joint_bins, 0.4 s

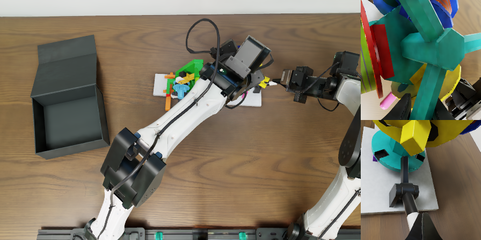R joints -16 123 77 -23 -58 -96, 457 -238 81, 42 76 -50, 88 -20 42, 0. L joints -43 123 109 -39 -2 -69, 421 -129 179, 47 -38 -80, 31 -77 55, 16. Camera 42 40 915, 33 2 -94, 0 -100 -2

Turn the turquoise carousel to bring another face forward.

132 120 134 127 128 129 0 132 122 119 130 131 182 42
